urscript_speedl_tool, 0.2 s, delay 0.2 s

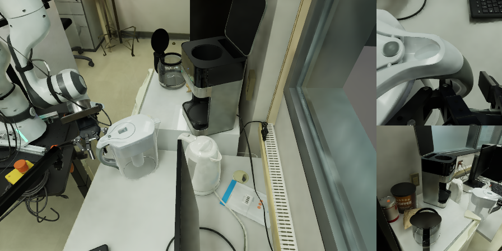R -350 791 625, 36 65 -67, -92 14 -36, 41. Camera 967, 0 71 70, 100 0 0

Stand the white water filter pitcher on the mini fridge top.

speedl(in_tool([0.000, 0.000, 0.000, -0.03, -0.01, 0.00]), a=5)
rq_move(137)
